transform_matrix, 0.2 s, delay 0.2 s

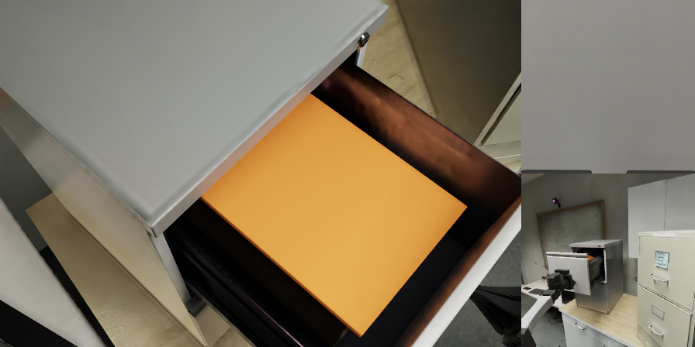R 332 118 431, 97 24 4, 24 -97 -1, 0. Camera 353 459 1171, 35 -29 -89, -64 -76 -1
matrix: -0.034 0.237 0.971 0.332 -0.015 -0.972 0.236 0.118 0.999 -0.006 0.036 0.431; gripper: 0.000

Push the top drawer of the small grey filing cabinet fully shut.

matrix: 0.004 0.238 0.971 0.332 -0.002 -0.971 0.238 0.118 1.000 -0.003 -0.003 0.422
